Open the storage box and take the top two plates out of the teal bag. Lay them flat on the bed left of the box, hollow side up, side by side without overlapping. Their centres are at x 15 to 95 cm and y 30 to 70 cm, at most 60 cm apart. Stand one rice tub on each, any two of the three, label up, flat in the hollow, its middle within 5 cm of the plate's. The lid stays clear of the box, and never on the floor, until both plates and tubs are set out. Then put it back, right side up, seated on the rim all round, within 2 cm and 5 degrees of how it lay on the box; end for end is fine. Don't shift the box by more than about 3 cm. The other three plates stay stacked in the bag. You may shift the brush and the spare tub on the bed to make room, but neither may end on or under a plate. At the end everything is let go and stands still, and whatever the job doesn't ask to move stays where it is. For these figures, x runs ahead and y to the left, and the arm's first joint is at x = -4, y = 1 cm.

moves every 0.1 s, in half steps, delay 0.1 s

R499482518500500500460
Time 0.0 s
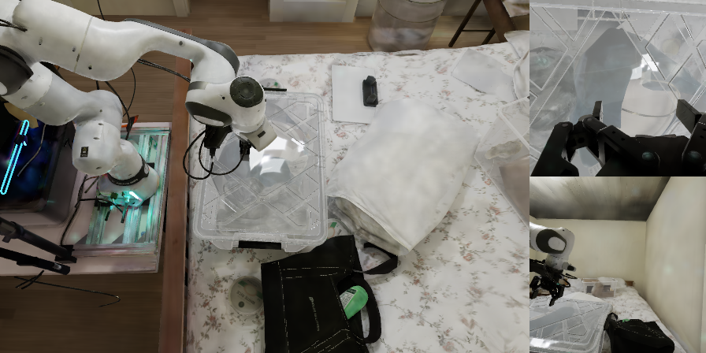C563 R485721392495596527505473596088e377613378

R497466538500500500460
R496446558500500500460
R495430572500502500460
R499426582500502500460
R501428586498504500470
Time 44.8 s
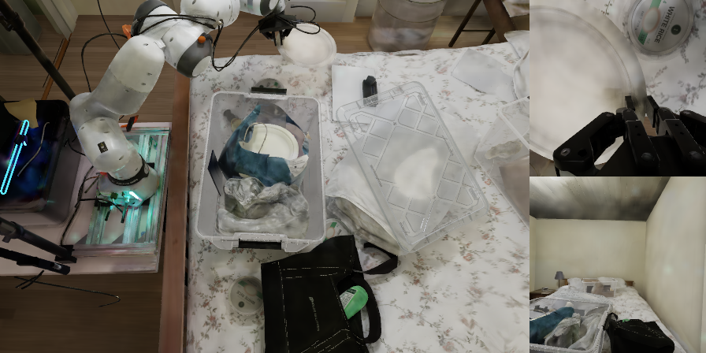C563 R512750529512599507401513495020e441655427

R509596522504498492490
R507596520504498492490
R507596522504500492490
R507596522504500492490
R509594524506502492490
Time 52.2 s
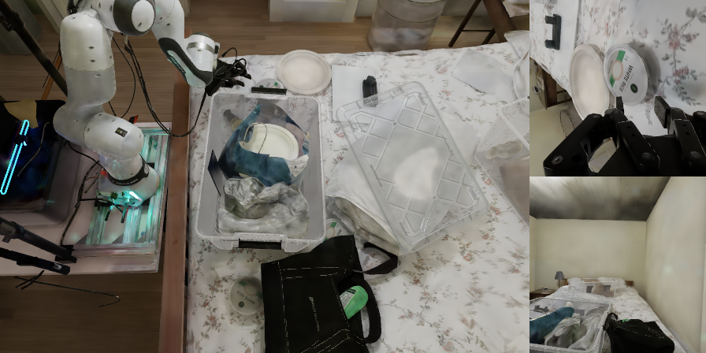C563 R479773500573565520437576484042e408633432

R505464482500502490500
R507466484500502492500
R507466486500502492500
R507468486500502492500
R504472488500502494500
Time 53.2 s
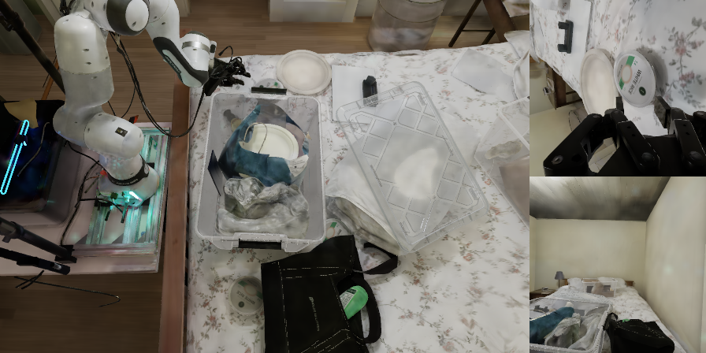C563 R479768497576562520440579485042e406630428

R504506502
R504504502
R504504502
R502504504
R502504504
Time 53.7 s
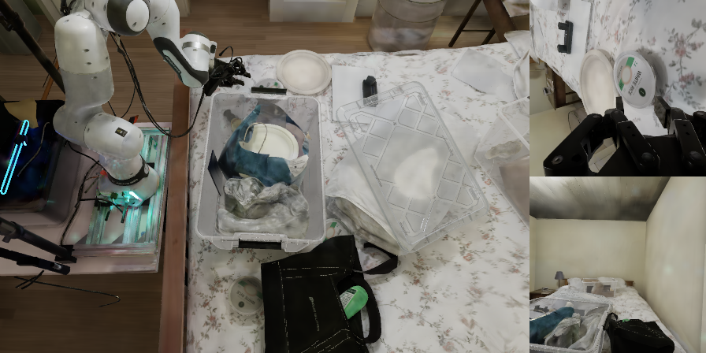C563 R480768497576562519440579485042e407631428

R500504504
R502504504
R512524508
R522544513
R533570517
R541588522
R539584523
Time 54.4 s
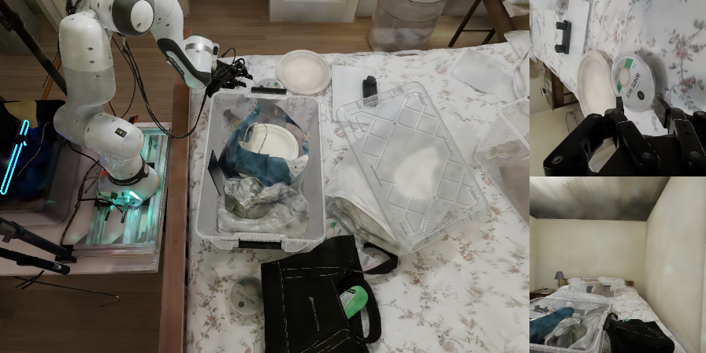C563 R482772497576562518440579483042e409633431

R539578525
R539564525506500500500
R533550523506500500500
R529540521506500502500
R525534519506500502500
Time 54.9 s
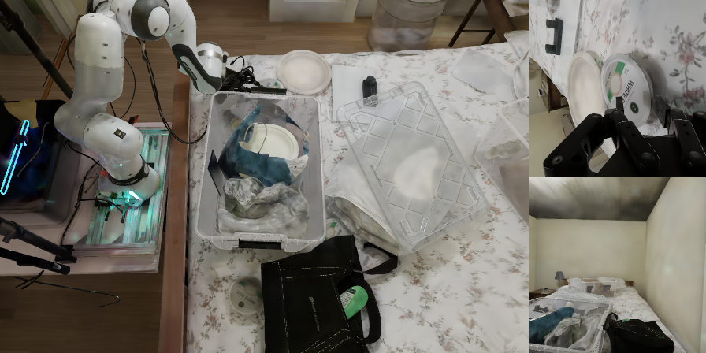C563 R489783499577562518441579482042e414642438

R521530519508500502500
R517526517508500504500
R513524514508500504500
R514522512506500504500
R512522512506500504500
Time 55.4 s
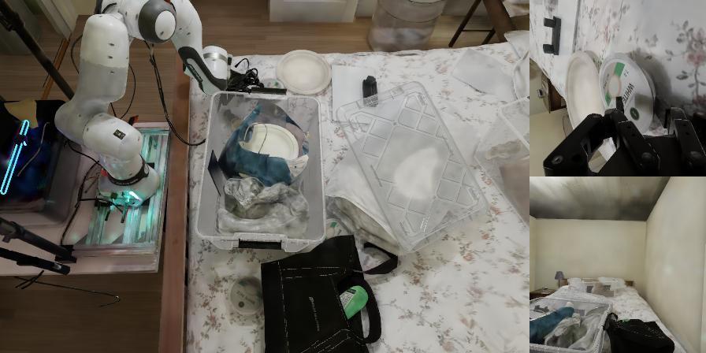C563 R493787501577561518442579482042e417647440

R514522512506500504500
R510518512506500504500
R506516510506500504500
R502512510506500504500
R500510508506500504500
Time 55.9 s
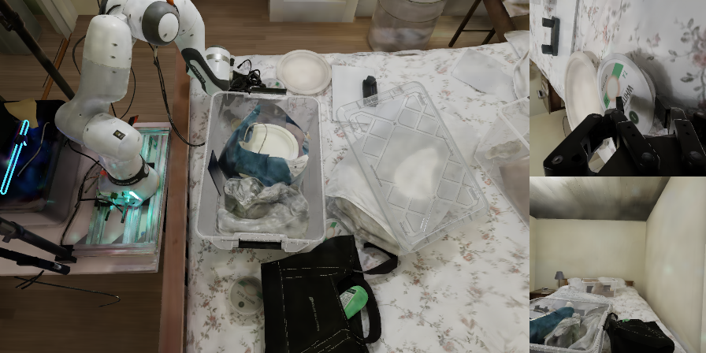C563 R495789501577561518442579483042e418649441

R498508508506498504500
R498508508506500504500
R498508506504500504500
R500506502
hold
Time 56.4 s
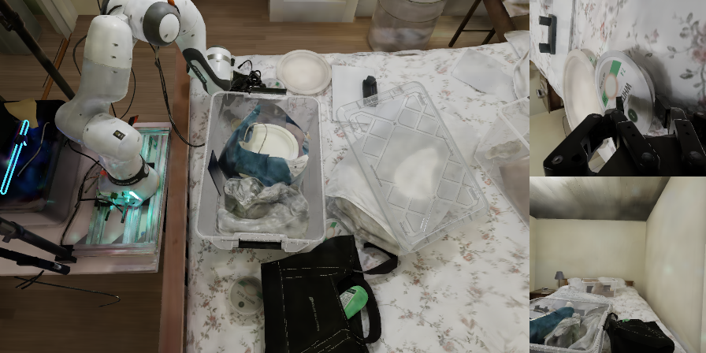C563 R495790502577561519441579484042e419650442

hold
hold
hold
hold
R500500498500500500460
R498500500500500500460
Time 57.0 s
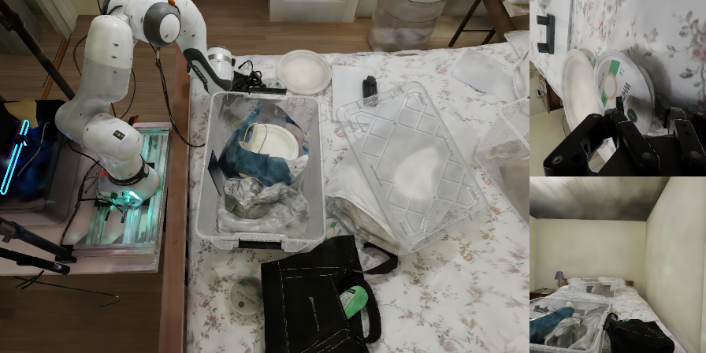C563 R495790503576562519440578484041e419650442

R498500500500500500461
R500498500500500498471
R500496502500500498473
R500496502500500498473
R500496502500500498473
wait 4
R502486500
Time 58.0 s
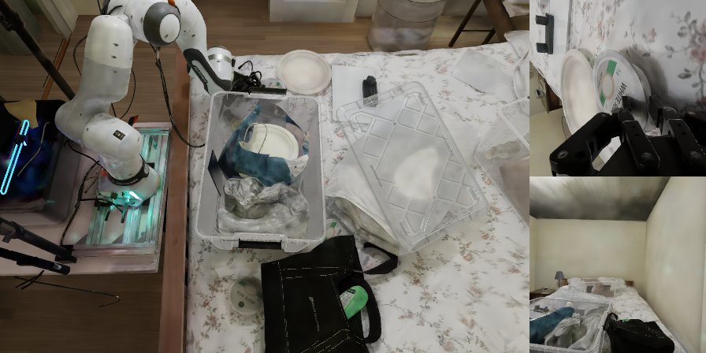C563 R495790502576562519440578484028e419650442

R504476500
R506466500
R506456500
R506442498
R504432496
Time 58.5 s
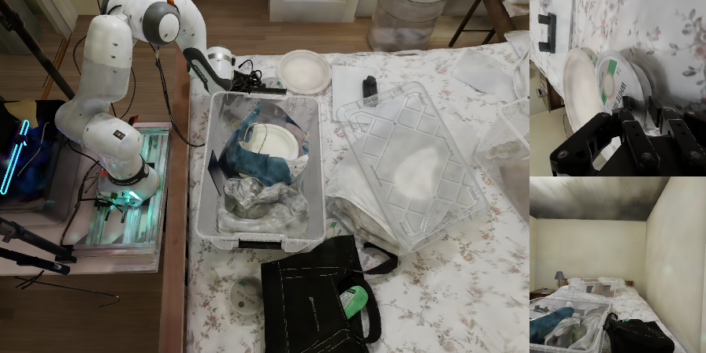C563 R496789503576561520440579485027e418649441

R500408492
R495386486
R491382484
R489384480
R487416478496500504490
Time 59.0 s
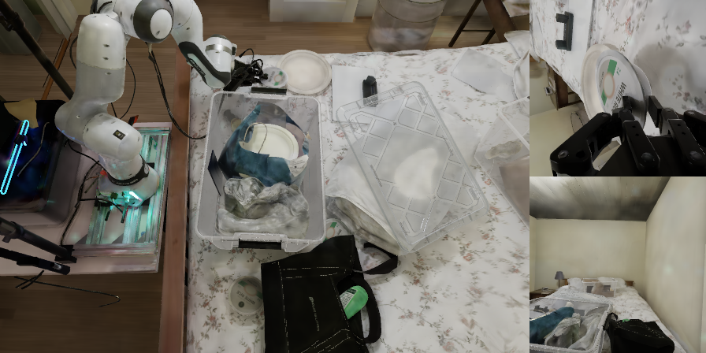C563 R498777506577560521441580486027e417643437

R485448475494500504490
R487474476494500504490
R489486478494500504490
R491488482494500504490
R493486486494500504490
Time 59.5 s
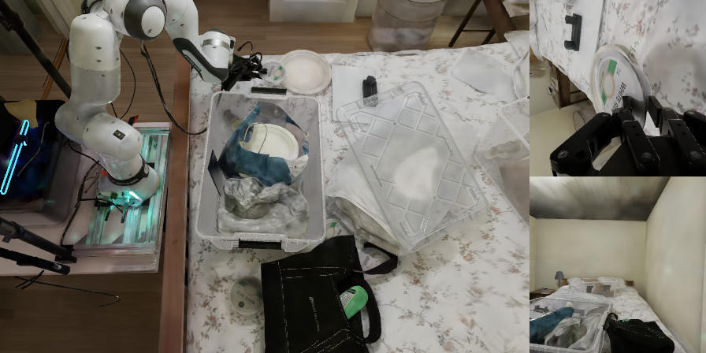C563 R497768504577561521441580486027e414637432

R494484488
R496486492
R498490494
R500498496
hold
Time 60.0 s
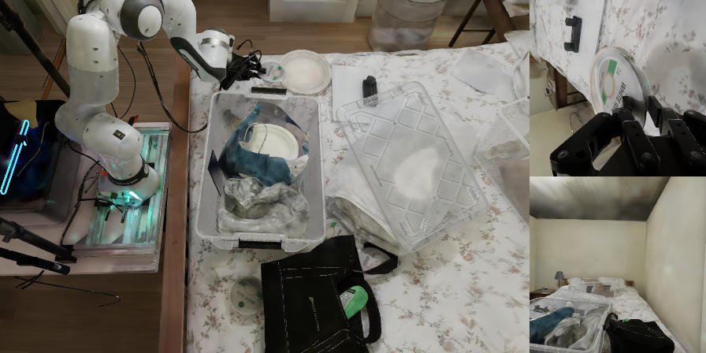C563 R496766503576562519440579484027e413635431

R502506500
R502504500
R502504502
R502504504
R502504504
R500504504
R500504504
R500504504
R525504521502500500490
R551504538504500500490
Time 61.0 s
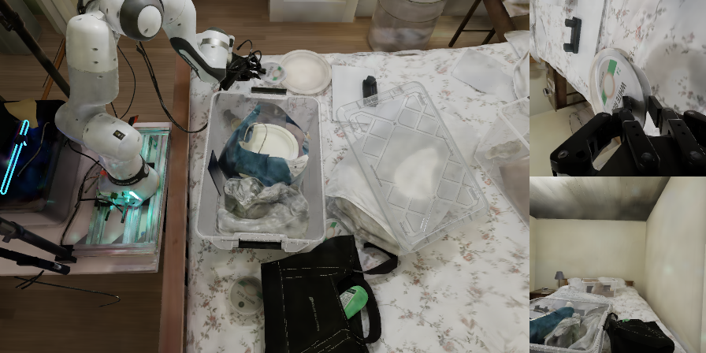C563 R496766502576562519440578484027e414635430

R564504548
R576508559504498502490
R582512565504498504490
R580514567
R584514569504498504490
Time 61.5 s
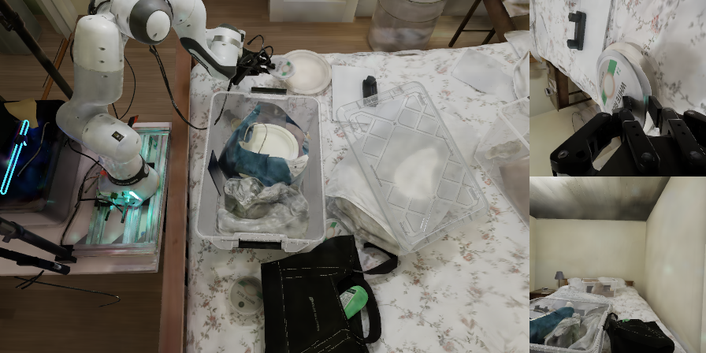C563 R507765509575563520439578486027e419640432

R583514573506498502490
R579514573506498502490
R581520573
R581524575504498502490
R579528573504498502490
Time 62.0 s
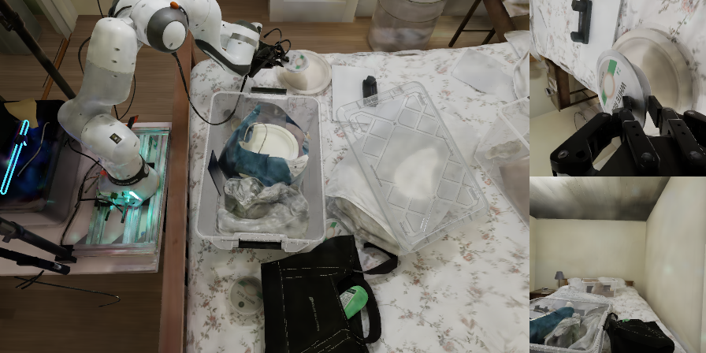C563 R521765519574564521437577489027e426649436

R568552564504496502490
R556574556504496502490
R544584548
R529588539
R517578533
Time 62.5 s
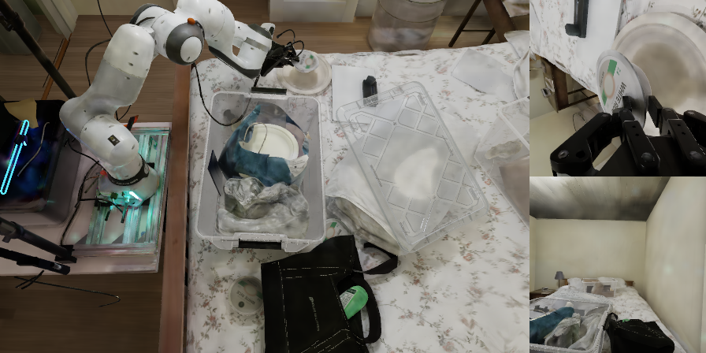C563 R531773526573565522436576490027e434662439

R509566528
R505546524
R503536520
R503530518
R503528516
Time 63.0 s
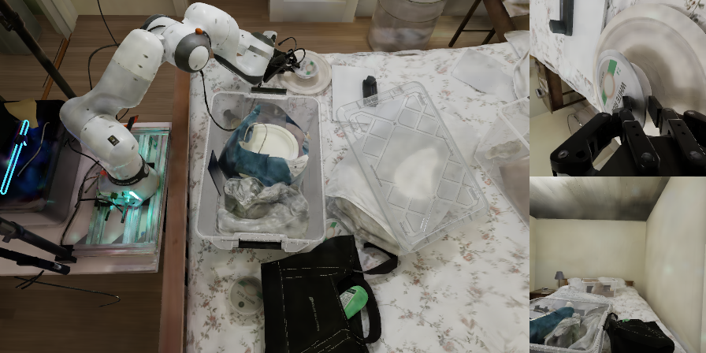C563 R533783527572566522435575489027e436671441

R501528514
R501528514
R501528514506498498490
R501526514506498498490
R502520512506498498490
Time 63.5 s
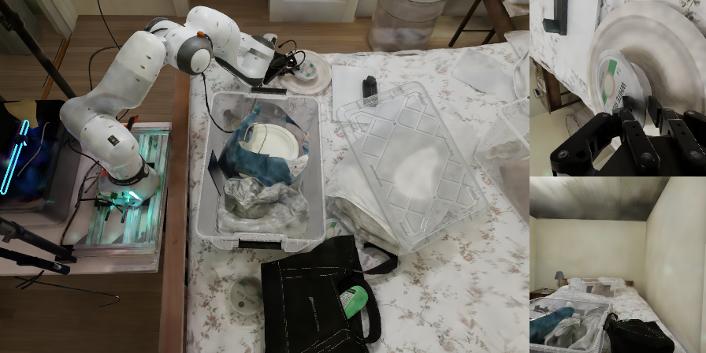C563 R533787528572566522435575489027e437674442

R502514512
R502510512
R502506512
R500506512
R500508512
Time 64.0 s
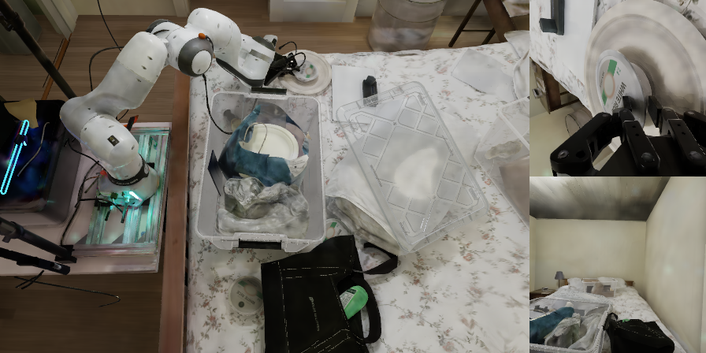C563 R533788528572566523435575489027e437675442

R500508510
R500506506
R500502504
hold
hold
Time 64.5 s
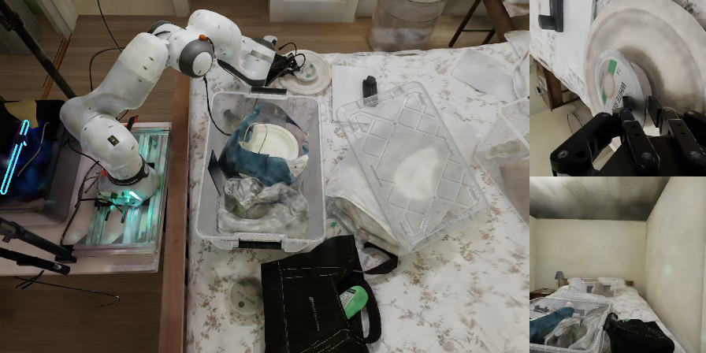C563 R533789529572565524435576490027e438677442

hold
hold
hold
hold
hold
R500498498500502500514
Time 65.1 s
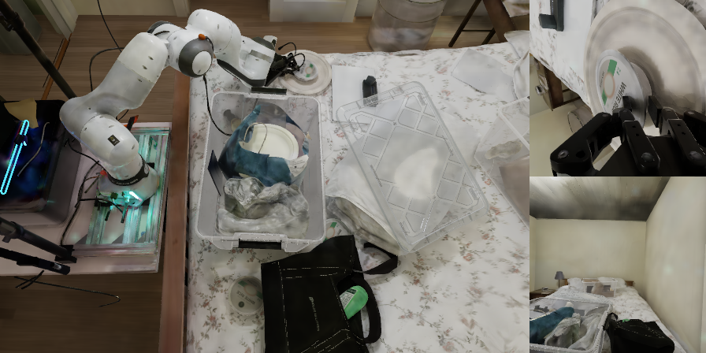C563 R533789530572564524436576490027e437677443

R500496498500502500511
R500494498498502500511
R496496498
R482492493
R474482487
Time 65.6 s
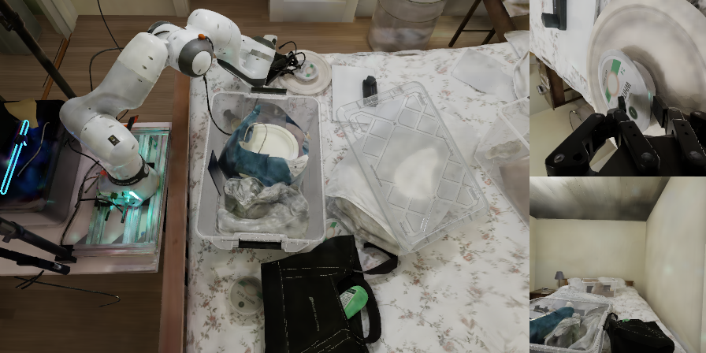C563 R534788530573564525436576490038e437677443

R463470481
R451458472
R449444468500508502508
R449436462502514504508
R461424461506528508507
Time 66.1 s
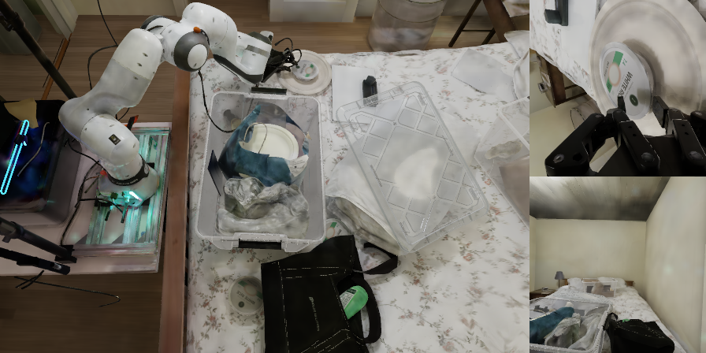C563 R529783531573564526436576492042e434671443

R471414461508540512500
R475410463509548516500
R473410465509550518500
R473414463507548520500
R475418461507548522500
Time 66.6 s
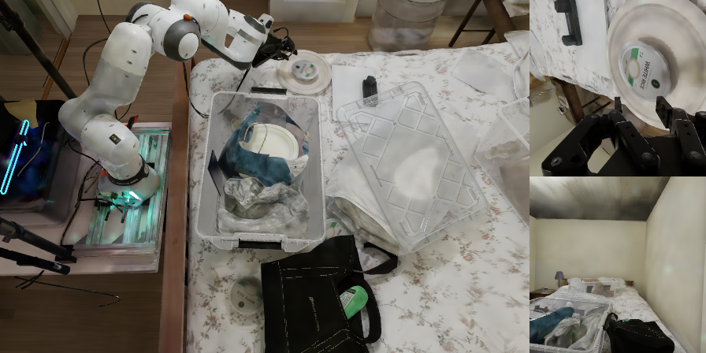C563 R528768531574565517433573514046e431660441

R477420461507548524500
R477420463509548524500
R477420467509546524500
R479420473509546524500
R481422475509546524500
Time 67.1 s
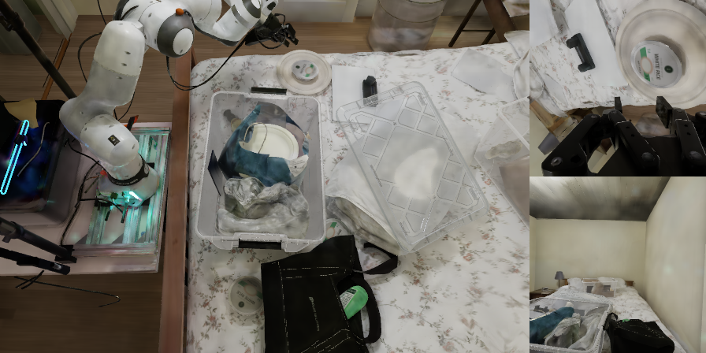C563 R527748529569572501436561547046e428651437

R481424475509546524500
R483428473511546524500
R483432469513546524500
R483436461515548525500
R484440453515548527500
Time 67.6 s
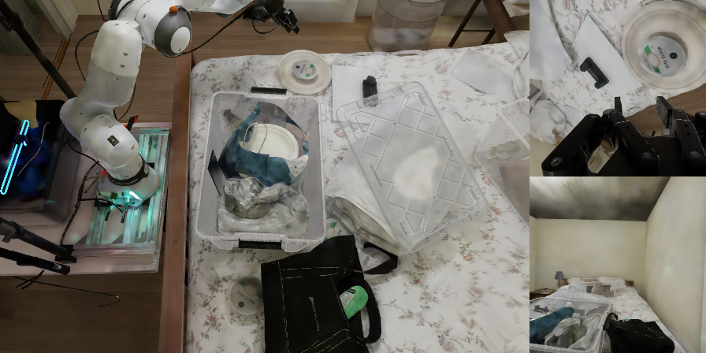C563 R527731526561579490448548571046e427648435

R484444441515548527500
R482446433515548527500
R483454423515546527500
R481460415515546527500
R479470409515542525500
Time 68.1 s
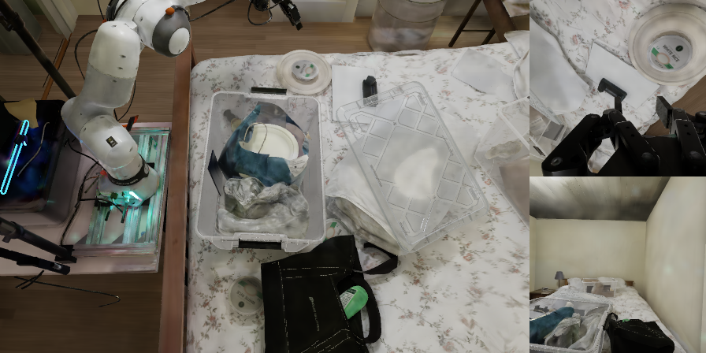C563 R530719516548586484469534589046e428645431

R477476405513538524500
R474484399511536524500
R468490393511534524500
R464492395511532522500
R462492393511532522500
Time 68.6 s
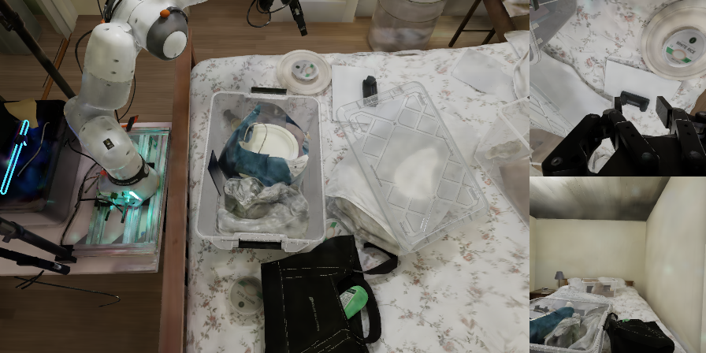C563 R533712502538591483489523597046e429640424

R460490392511532522500
R460490394511532522500
R460488392511532522500
R462488393511532522500
R462490397511530522500
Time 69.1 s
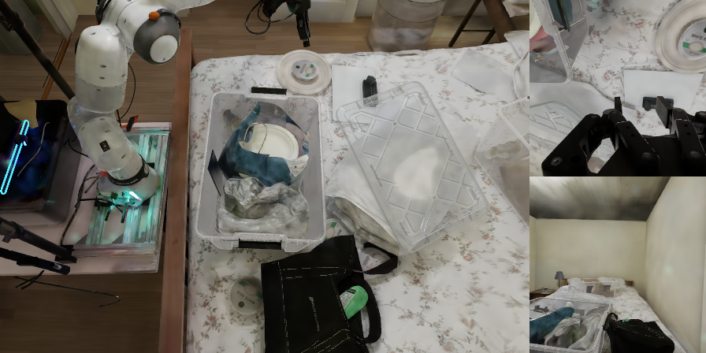C563 R536708483527595485511513599046e428633414

R462490399511530522500
R460490398513530522500
R459490402513530522500
R459488402513530522500
R459488404513532522500
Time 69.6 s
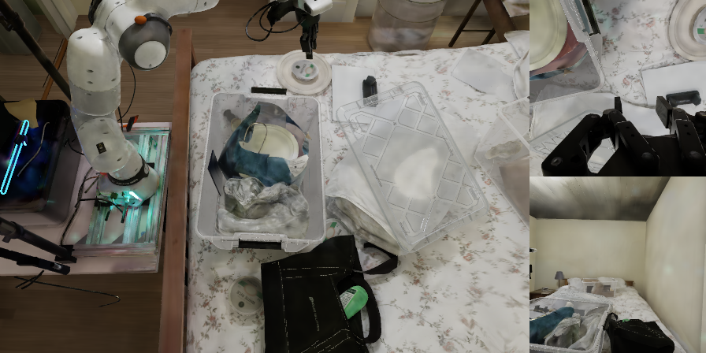C563 R538704466518598488529506595046e427628407

R461488411515530523500
R461490419513528520500
R461492429513524520500
R458496442511520518500
R455500466509512516500
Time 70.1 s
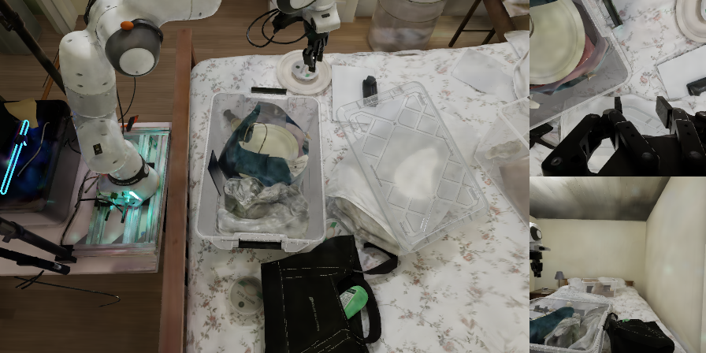C563 R540699447510599494549501587046e425625400

R457502476507508514500
R457504482507508514500
R457504482507508514500
R459504480507506514500
R459504482507504514500
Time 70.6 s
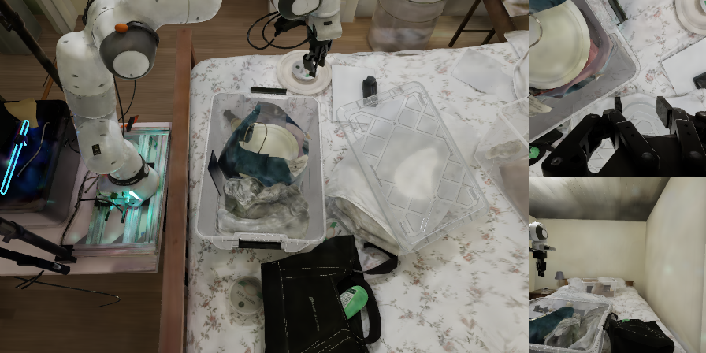C563 R540698441507600496556499583046e424624398

R459504484507504514500
R458504486505504514500
R458504486505504514500
R458504492505502514500
R458506498506500512500
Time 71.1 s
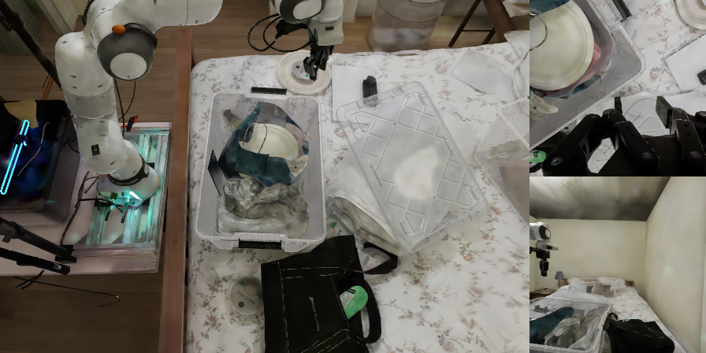C563 R540697437506600497560499580046e424624396

R458506504506498512500
R458506506506498512500
R458508506506496512500
R458508506504496512500
R466506505504496508500
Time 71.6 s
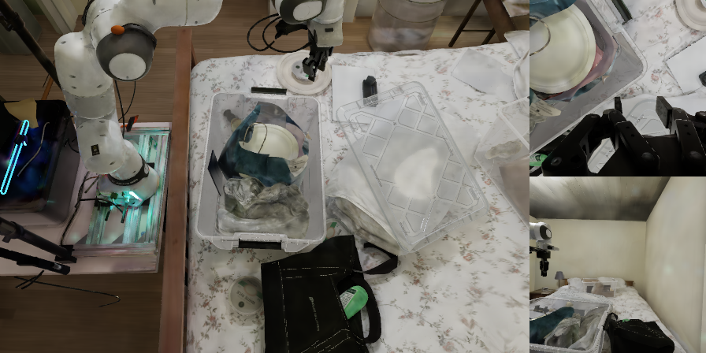C563 R539697437504600498561499579046e424624396

R476502503502496506500
R486502501
R494500500
hold
R504502500
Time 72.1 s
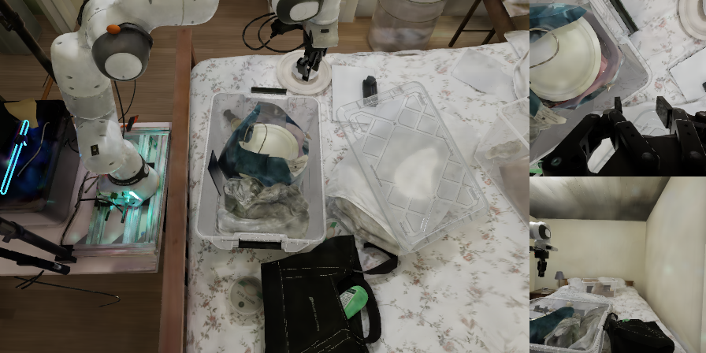C563 R534698437500600500560501580046e423623395

R504502500
R504500500
R504500502
R504500502
R504500502
R504500502
R504500500
R492524490500504496500
R479550479500508490500
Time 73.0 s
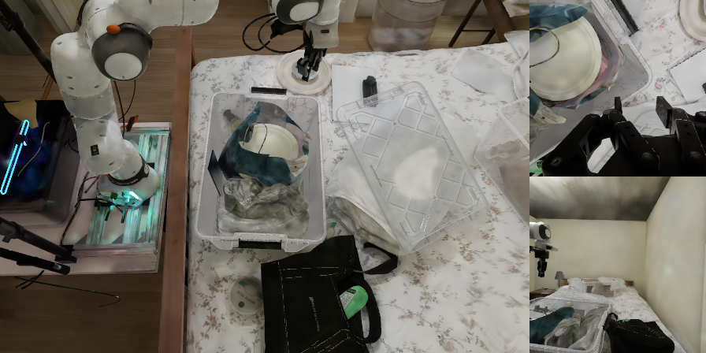C563 R534698437499600500560501580046e422623395

R471562473500510488500
R457572464499514486500
R449572458499518484500
R448570456497518482500
R446572452495518480500
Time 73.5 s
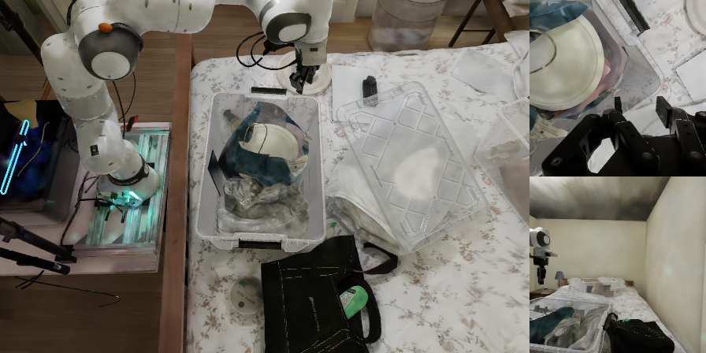C563 R530711434504600501563497577046e417620393

R446572450495518480500
R448570452497518480500
R452574454497516480500
R455576458497516482500
R459576463497514482500
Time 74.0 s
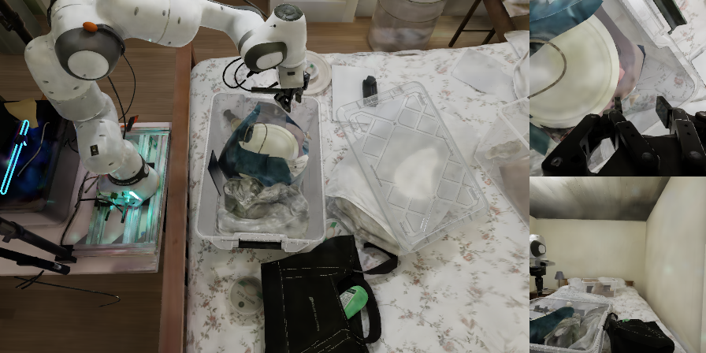C563 R522725427512599498569493572046e410617390

R469580471499512486500
R477584477498510488500
R485582481498508490500
R494586488498506490500
R502584494498504492500
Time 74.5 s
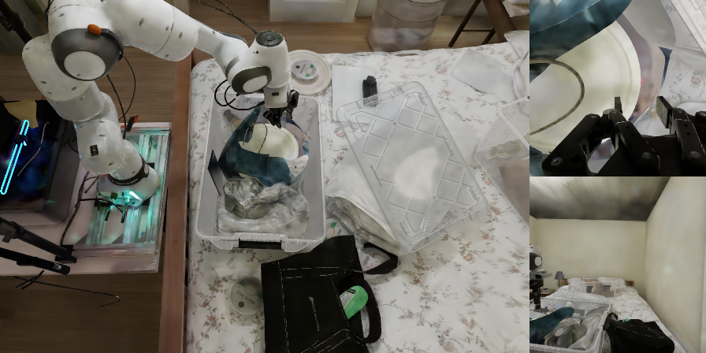C563 R516741422517599497572490568046e410617390

R508578498498504494500
R512566500500504494500
R514546501500502494500
R516536499500502494500
R516530499498502494500
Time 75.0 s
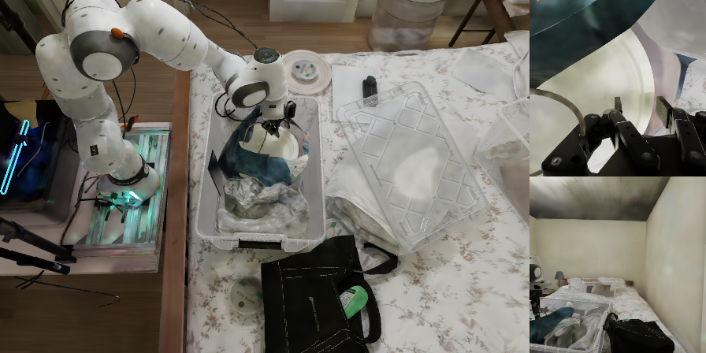C563 R515753422517598497573490568046e416619392

R516528499498502494500
R516528499498502494500
R516526501500502494500
R516526501
R518524501
